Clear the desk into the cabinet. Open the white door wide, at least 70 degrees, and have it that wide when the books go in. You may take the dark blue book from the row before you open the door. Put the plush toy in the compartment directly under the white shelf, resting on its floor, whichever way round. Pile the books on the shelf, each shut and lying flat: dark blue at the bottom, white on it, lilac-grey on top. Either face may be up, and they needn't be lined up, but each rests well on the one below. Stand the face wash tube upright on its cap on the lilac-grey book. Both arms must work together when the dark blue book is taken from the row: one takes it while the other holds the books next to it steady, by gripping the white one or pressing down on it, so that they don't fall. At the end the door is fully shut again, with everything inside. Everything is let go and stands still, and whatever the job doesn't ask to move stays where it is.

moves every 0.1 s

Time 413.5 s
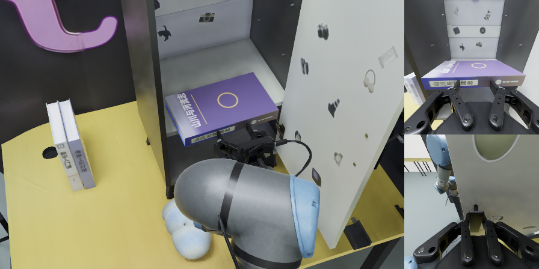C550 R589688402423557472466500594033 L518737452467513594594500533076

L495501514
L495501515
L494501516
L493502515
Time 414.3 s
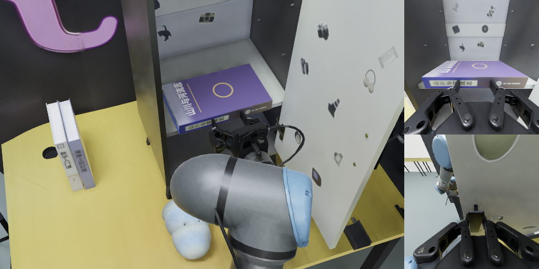C550 R589688402423557472466500594033 L515737463466513593594500534076

L493502515
L493501515
L493501515
L493502515
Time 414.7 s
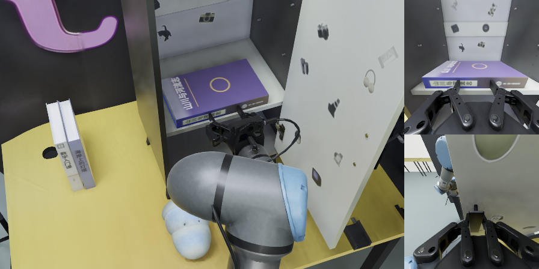C550 R589688402423557472466500594033 L513737468466513593594500534076

L493502516
L495502512
L496502508
L498502504
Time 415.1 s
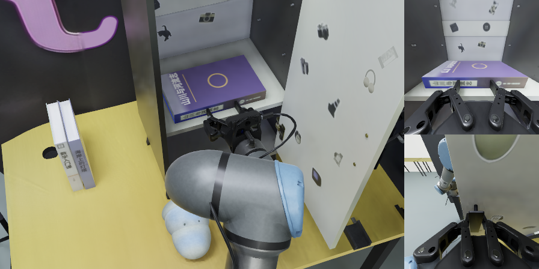C550 R589688402423557472466500594033 L511737472466513593594500534076

L498502503
L500501496
L502501490
L504500484
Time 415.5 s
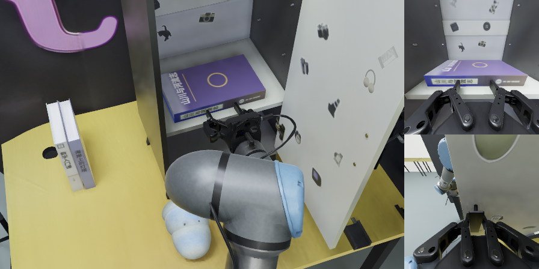C550 R589688402423557472466500594033 L512737470466514593594500534076

L506498484
L505498486
L504499487
L504499486
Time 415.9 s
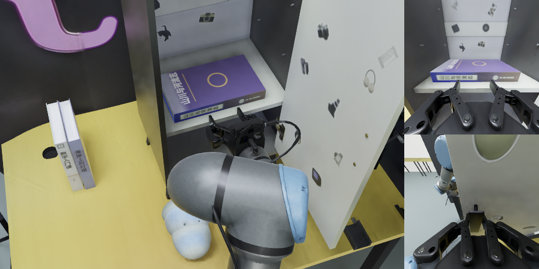C550 R589688402423557472466500594033 L513737465466514593594500534076

L504498486
L504498487
L503498489
L503499490
